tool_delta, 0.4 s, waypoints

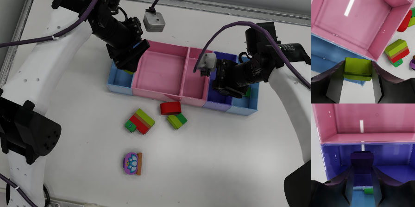R 205 678 225, -45 89 9, 19 0 98, 31. L -63 616 283, 53 85 -4, 32 -24 -91, 47. Camera 746, 0 97 25, 100 0 0

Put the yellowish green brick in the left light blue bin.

R503498509502503501512 L523438493526502583454
